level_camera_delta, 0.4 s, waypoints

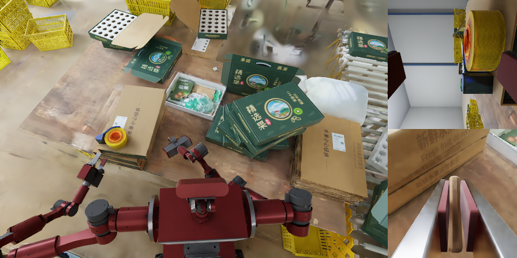R -149 1153 588, -45 60 66, 83 0 56, 9. L -521 1072 437, 29 -1 96, 0 100 1, 77. Camera 1389, 0 86 50, 100 0 0

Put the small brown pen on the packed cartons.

R359458493496463497491 L500500500500500500500
